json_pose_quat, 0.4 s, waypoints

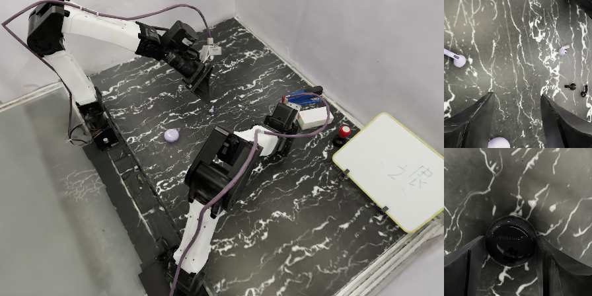R 454 -104 25, 56 33 -76, 50 -87 -1, 50. L 336 125 120, 52 -51 -68, -14 -84 52, 46. Camera 13 -445 831, 30 45 -84, 83 -56 0
{"right": {"position": [0.454, -0.104, 0.025], "rotation": [0.093, -0.906, -0.241, -0.335], "gripper": 0.050}, "left": {"position": [0.336, 0.125, 0.120], "rotation": [0.282, 0.918, 0.008, 0.280], "gripper": 0.046}}

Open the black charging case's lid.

{"right": {"position": [0.434, -0.079, 0.085], "rotation": [0.095, -0.899, -0.242, -0.352], "gripper": 0.007}, "left": {"position": [0.350, 0.091, 0.130], "rotation": [0.318, 0.907, -0.086, 0.264], "gripper": 0.000}}
